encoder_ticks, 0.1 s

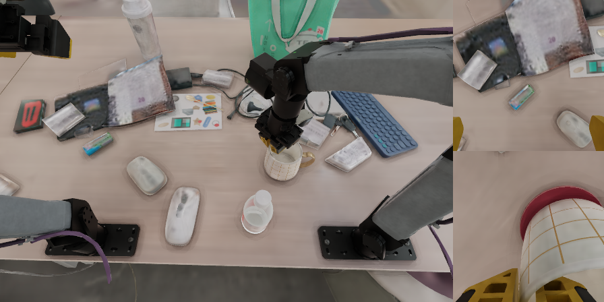R joints 41 97 67 -59 -1 88, 224 -113 63, 0 3 -100, -74 -68 -1, 8. L joints 12 77 96 -82 5 11, 277 351 296, 46 1 -89, -1 -100 -2, 93. Camera -83 -5 550, 51 2 -86, 1 -100 -1
2510,3153,2806,1382,2033,3048,8,2181,2922,3146,1112,2105,2175,93

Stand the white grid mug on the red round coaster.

2498,3125,2801,1400,2045,3054,0,2181,2922,3146,1112,2105,2175,93
